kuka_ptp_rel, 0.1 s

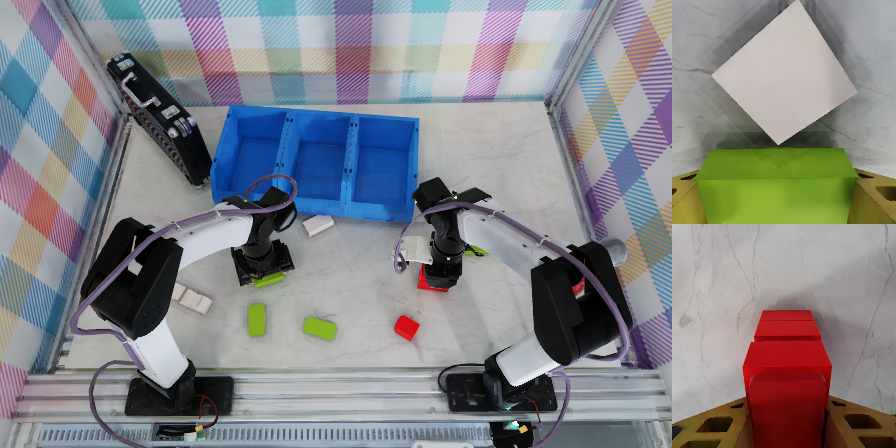R joints 24 88 55 -57 0 -57, 227 -206 60, -1 -1 -100, 99 -15 0, 31. L joints -32 100 58 -47 0 -50, 247 153 19, 1 0 -100, 32 -95 0, 63. Camera -165 -12 950, 50 1 -87, -1 -100 -2

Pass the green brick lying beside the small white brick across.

R: PTP_REL {A1 -0.13, A2 0.33, A3 -0.33, A4 0.02, A5 -0.11, A6 -0.08}
R: GRIP(0.0)
L: GRIP(21.8)
